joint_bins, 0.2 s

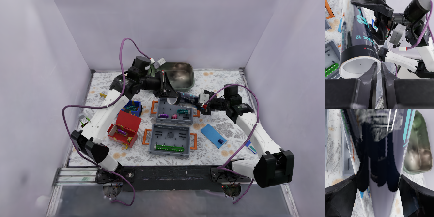R joints 11 69 56 -23 -46 -63, 316 -141 221, 41 81 -42, 84 -14 53, 66. L joints -33 90 106 -49 37 -43, 260 -9 372, 23 -87 -44, -31 -50 81, 7. Camera -196 38 975, 54 1 -84, 0 -100 -1

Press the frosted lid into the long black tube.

129 127 127 130 128 130 135 128 129 130 127 129 128 60
